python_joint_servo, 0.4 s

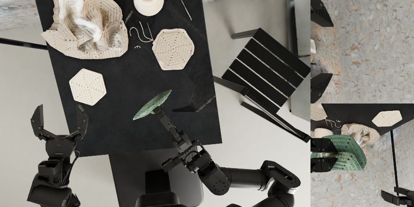R joints -1 -63 57 -150 63 44 10, 393 -63 238, 86 49 -12, 10 7 99, 10. L joints -3 28 17 -152 50 56 19, 507 229 399, 99 -16 -1, -16 -99 -3, 108. Camera 610 -58 1194, -20 0 -98, -15 -99 3
right.servo_j([-0.025, -1.102, 0.992, -2.616, 1.107, 0.770, 0.167])
right.gripper.move(0.010)
left.servo_j([-0.060, 0.491, 0.291, -2.646, 0.877, 0.982, 0.325])
left.gripper.move(0.108)

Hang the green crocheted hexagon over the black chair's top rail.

right.servo_j([0.040, -1.091, 0.980, -2.653, 1.204, 0.977, 0.217])
right.gripper.move(0.000)
